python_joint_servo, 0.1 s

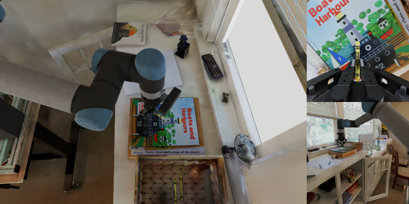R joints -198 -41 54 -103 -90 20, 808 -115 123, 1 1 -100, -61 -79 -1, 7. Camera 796 -423 800, 2 45 -89, 100 -6 -1
arm.servo_j([-3.450, -0.715, 0.939, -1.802, -1.565, 0.348])
arm.gripper.move(0.007)

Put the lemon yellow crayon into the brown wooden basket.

arm.servo_j([-3.546, -0.716, 0.847, -1.752, -1.531, 0.566])
arm.gripper.move(0.000)
